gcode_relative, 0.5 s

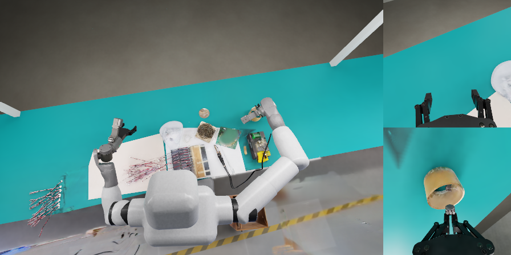R 568 -491 122, 36 -17 -92, 83 51 23, 5. L 469 337 170, 79 -21 -58, -26 -96 -1, 72. Camera 55 -49 1254, 34 0 -94, -3 -100 -1

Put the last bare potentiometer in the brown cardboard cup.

T1 G91 G1 X5.8 Y-2.4 Z-16.4 A0.2 B-0.1 C-0.1 S0.0
